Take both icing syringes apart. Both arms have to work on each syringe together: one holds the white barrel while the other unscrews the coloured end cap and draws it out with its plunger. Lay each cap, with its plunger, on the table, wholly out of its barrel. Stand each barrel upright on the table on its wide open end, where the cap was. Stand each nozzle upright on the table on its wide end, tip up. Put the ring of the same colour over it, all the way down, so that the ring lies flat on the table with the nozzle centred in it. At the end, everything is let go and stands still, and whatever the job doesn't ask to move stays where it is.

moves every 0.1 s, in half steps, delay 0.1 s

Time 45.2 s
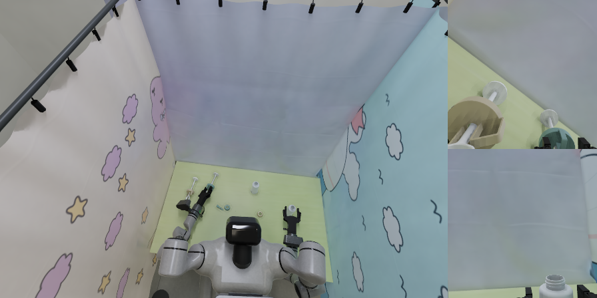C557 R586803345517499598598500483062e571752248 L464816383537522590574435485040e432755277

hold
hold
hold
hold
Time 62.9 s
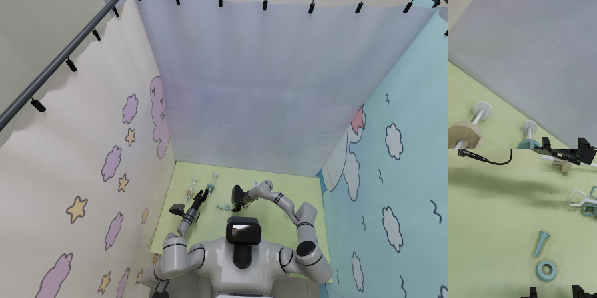C557 R501815353455589504508500600050e576736313 L459799372537521590574435485040e422749255

R478504496500498508500e501498502
R496500501
hold
hold
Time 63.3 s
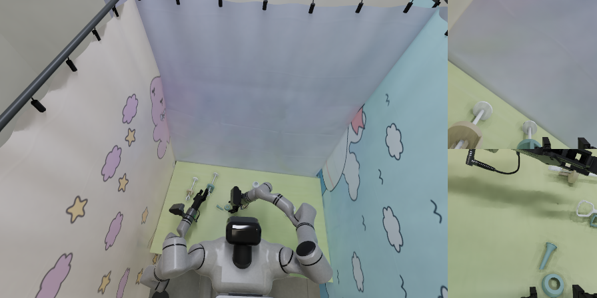C557 R497816352450587503507500600050e575736312 L459799372537521590574435485040e422749255

hold
R481508503500500500484
R462520504500500500484
R442526500502498501489
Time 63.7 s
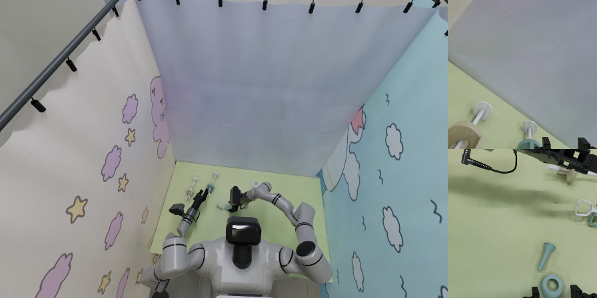C557 R495818353450587503507500600041e573736313 L459799372537521590574435485040e422749255

R435528501
R442524498
R451520499e453486514
R463514498e467484514
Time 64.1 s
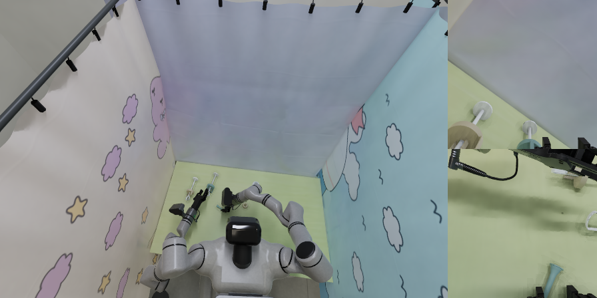C557 R484824353451587504507500600034e562737314 L459799372537521590574435485040e422749255

R475506499
R486502498
R495502496
hold
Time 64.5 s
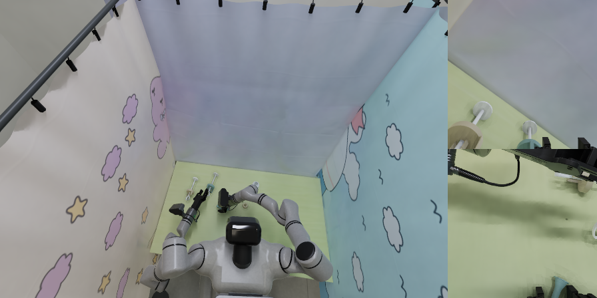C557 R480825353450587504506499600034e558735316 L459799372537521590574435485040e422749255

hold
hold
R498500499499500502467
R498500499499500502467
R500500500498500499480
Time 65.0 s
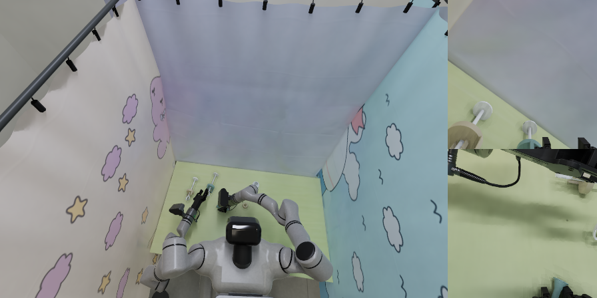C557 R480825353450586504506499600014e558735316 L459799372537521590574435485040e422749255

R501500498498500499495
R498498499500498500495
R500500500500500500495
R500478500
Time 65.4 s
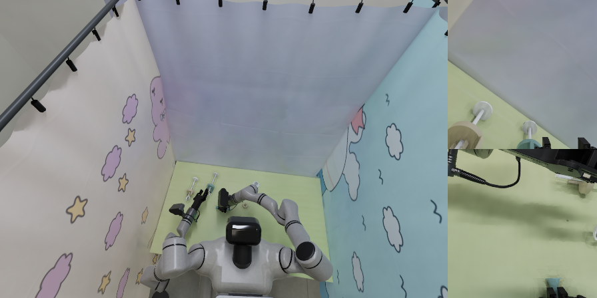C557 R480825353450586503506500600007e558735316 L459799372537521590574435485040e422749255

R500456500
R509458496479528507495
R516468488459560512495
R519482478449570513495
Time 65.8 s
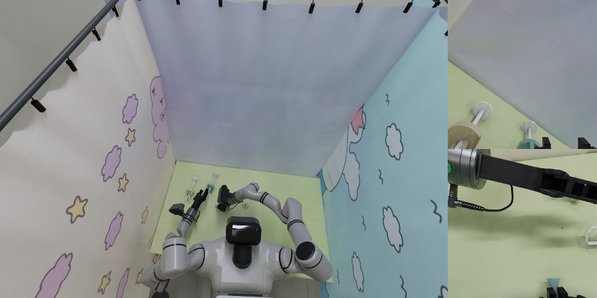C557 R480817352447585502522512597007e563734316 L459799372537521590574435485040e422749255

R518492474446570514495e546514484
R518500472442570513495e543512481
R515500475442568513495
R514502473439568512495
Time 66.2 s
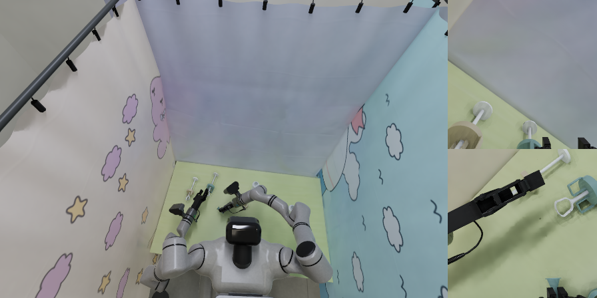C557 R482816346438579498562551560007e571738312 L459799372537521590574435485040e422749255

R514502471437566511495
R513500468435564511495
R511498468435562511495
R511498468431560510495
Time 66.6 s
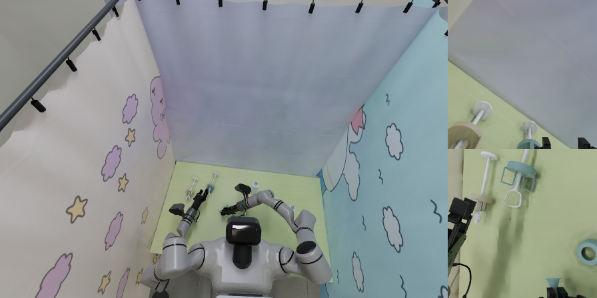C557 R485816340430571495572569494007e576742305 L459799372537521590574435485040e422749255

R511498470429558509495e520508479
R511498470427556509495e519506483
R516500473428554507495
R514500473430550505495
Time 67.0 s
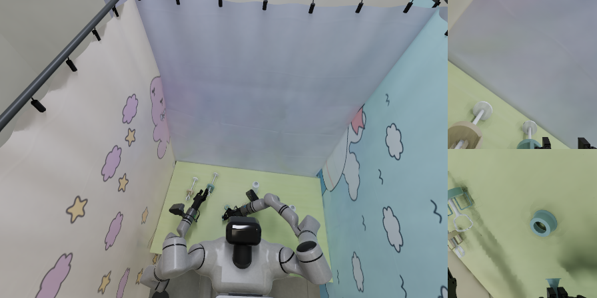C557 R487815333423563491550552431007e579745300 L459799372537521590574435485040e422749255

R511500474432546504495
R508506479441538504495
R504510485449530504495
R501518490466520503495
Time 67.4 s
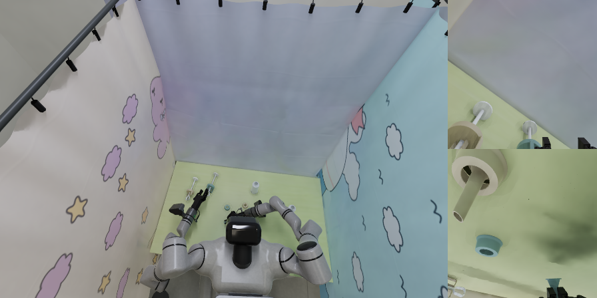C557 R490816329418555488522512403007e580747297 L459799372537521590574435485040e422749255

R497526495481510501495
R496522499491504502495
R494514500
R496506501
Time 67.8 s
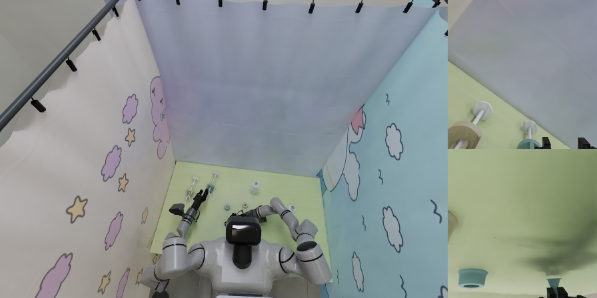C557 R490821328416553487515500401007e576747298 L459799372537521590574435485040e422749255

R496498499
hold
hold
hold
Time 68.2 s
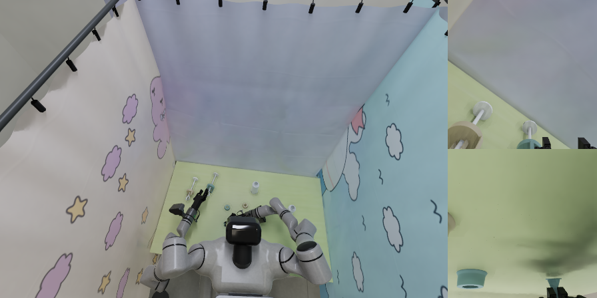C557 R489821327416552487515500401007e575747298 L459799372537521590574435485040e422749255

hold
R502502501501500498516
R502502501500500500516
R501500502500500500512
hold
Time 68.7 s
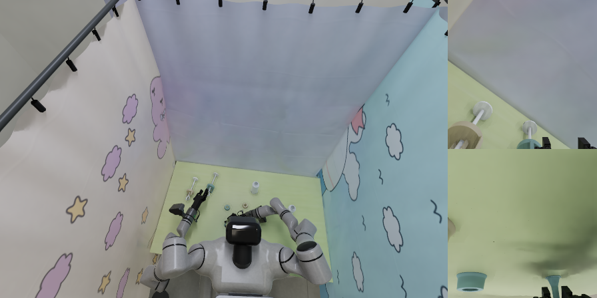C557 R490822327416553487515500401020e575747298 L459799372537521590574435485040e422749255

hold
hold
hold
R516484502500500500530
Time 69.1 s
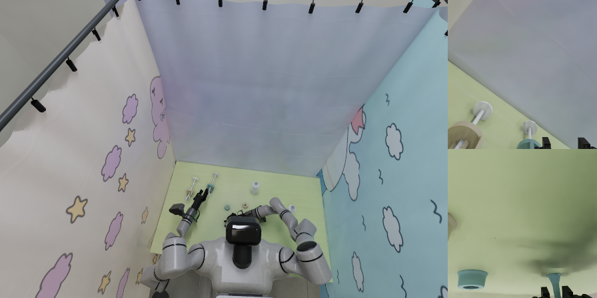C557 R489821328416553487515500401021e576747298 L459799372537521590574435485040e422749255

R532468505500500500530
R539464525502504486518
R535462545501508473500
R514470575506512462500
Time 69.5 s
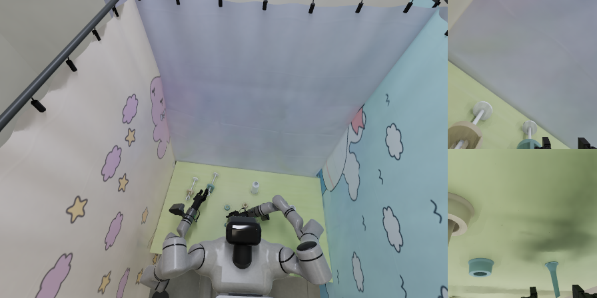C557 R494815331419558488513497401050e582744299 L459799372537521590574435485040e422749255

R499484593507516454500
R483488591510512457500
R482496580509510459500
R485498554508506471500
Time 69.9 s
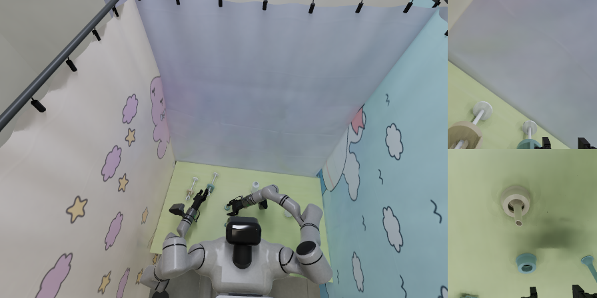C557 R494812348440580498499497400050e581735312 L459799372537521590574435485040e422749255

R485496531505502483500
R497502512501502490500
R495500503
hold
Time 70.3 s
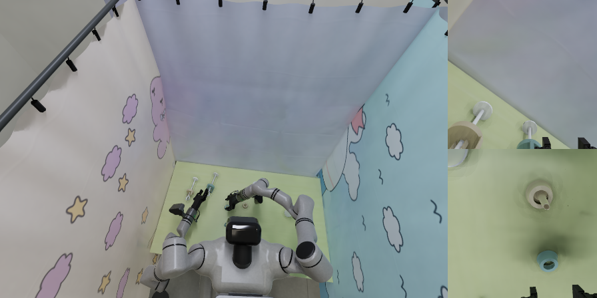C557 R492812354450587502496500400050e574729319 L459799372537521590574435485040e422749255

hold
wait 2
R502522499
R507544498
R501552496
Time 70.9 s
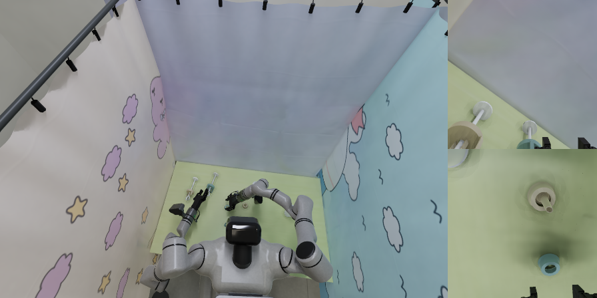C557 R493815354451587502496501400050e573730318 L459799372537521590574435485040e422749255

R495550496
R491536495
R491522495
R492508500
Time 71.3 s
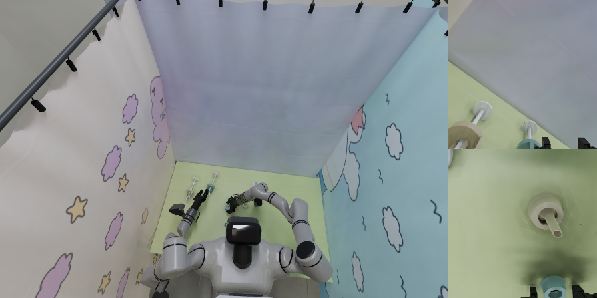C557 R493824354451587502496500400050e569734316 L459799372537521590574435485040e422749255

R494500500
R496498501
hold
hold
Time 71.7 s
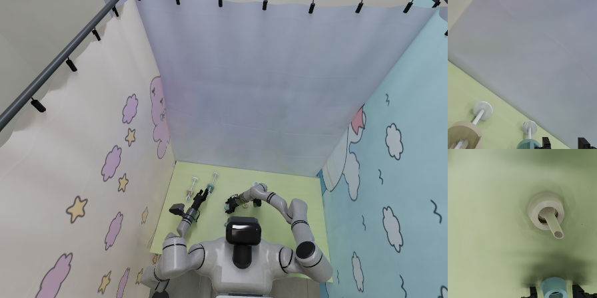C557 R492825354451587502496500400050e568734316 L459799372537521590574435485040e422749255

R498498501499500502471
R498498499499500502471
R500500500500500500482
R500500500500500500493
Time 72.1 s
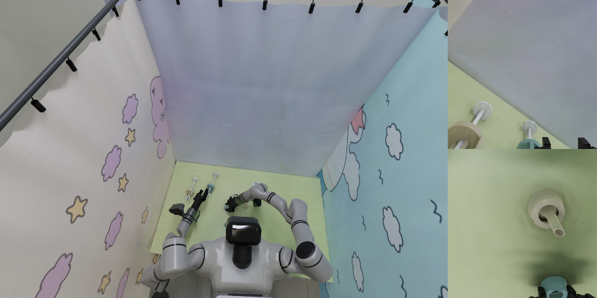C557 R492825354450587502496500400029e568734316 L459799372537521590574435485040e422749255

R502502501500500500493
R502502501500500500493
R500474500
R500448500
R501442461
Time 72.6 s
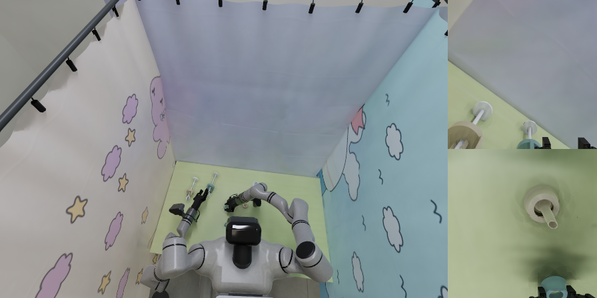C557 R491821353449586502496499400029e570734316 L459799372537521590574435485040e422749255

R500444417
R501464399
R504480410
R501492430
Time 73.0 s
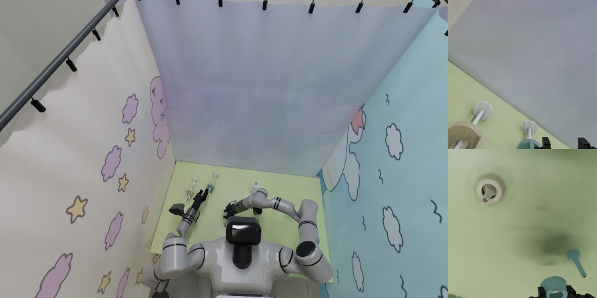C557 R489810336449586502496500400029e579733314 L459799372537521590574435485040e422749255

R500496454
R502500480
R500500492
hold
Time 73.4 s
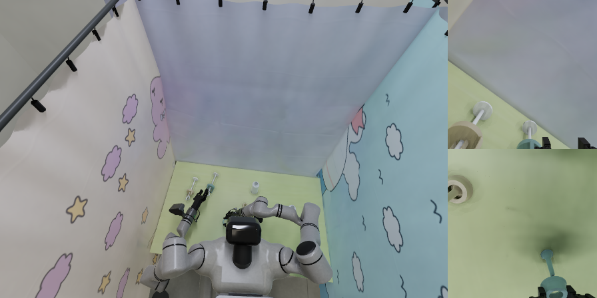C557 R489810328450586502496500400029e582735311 L459799372537521590574435485040e422749255

hold
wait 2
R502516499
R505532495
R503546497
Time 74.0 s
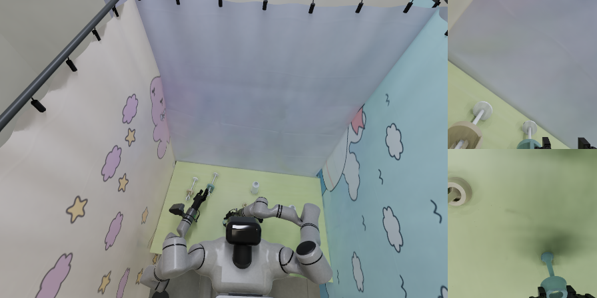C557 R490812328450587502496500400029e582736310 L459799372537521590574435485040e422749255

R499552498
R496546499
R496538499
R496526499
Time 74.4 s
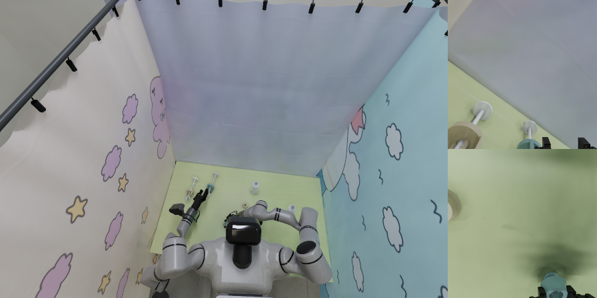C557 R490822327450587502496500400029e581739307 L459799372537521590574435485040e422749255

R499518498
R498508499e500494506
Re502492509
hold
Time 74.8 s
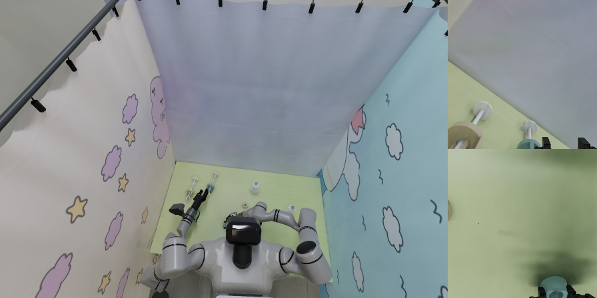C557 R490825327450586502496500400029e580740307 L459799372537521590574435485040e422749255

hold
hold
R499500502500502500523
R502500501500502500523
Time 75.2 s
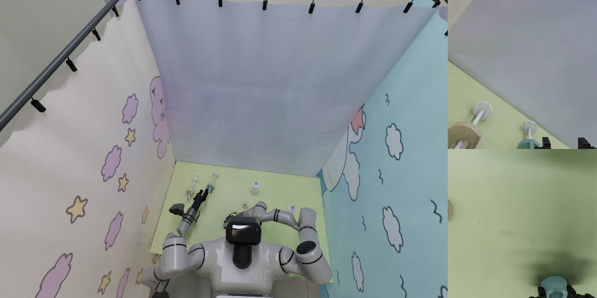C557 R490825327450587502496500400032e580740307 L459799372537521590574435485040e422749255

R500498500500500500515
hold
hold
hold
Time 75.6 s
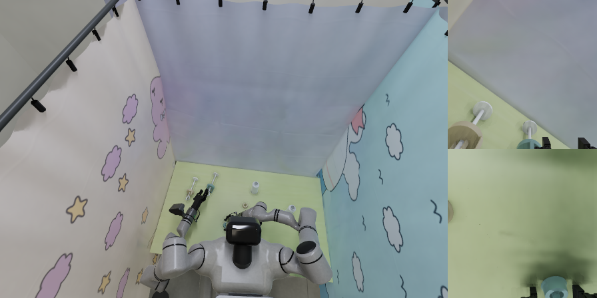C557 R490825327450587502496500400050e580739307 L459799372537521590574435485040e422749255

hold
R508472500
R516444500
R513428512
R505424518
R492446521
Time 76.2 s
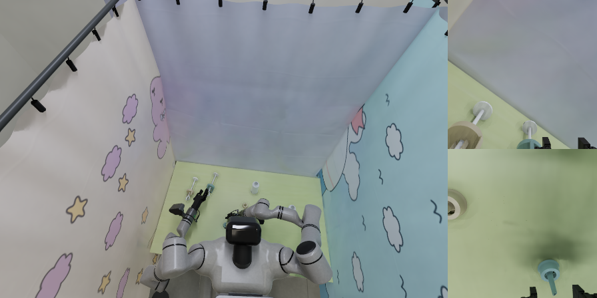C557 R491813328450586502495499400050e583735310 L459799372537521590574435485040e422749255

R486472521
R489490509
R493496502
hold
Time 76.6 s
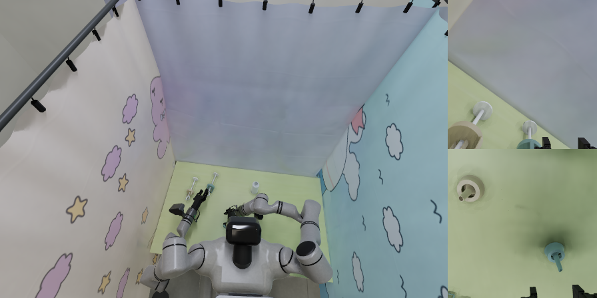C557 R489807331450586502495500400050e582732314 L459799372537521590574435485040e422749255

hold
hold
hold
hold
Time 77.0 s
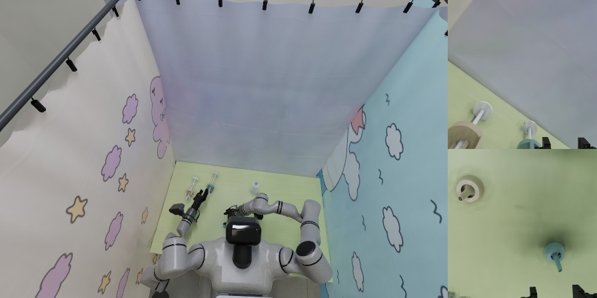C557 R489807331450587502495500400050e582732314 L459799372537521590574435485040e422749255

hold
hold
hold
hold
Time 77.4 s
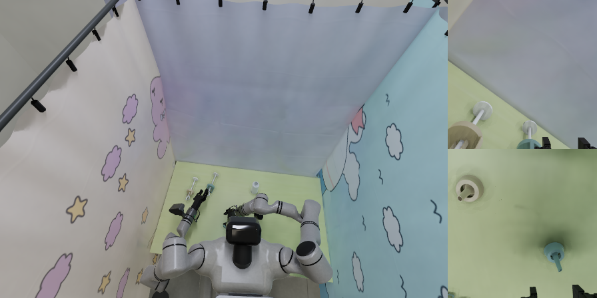C557 R489807331450587502495500400050e582732314 L459799372537521590574435485040e422749255

hold
hold
hold
hold
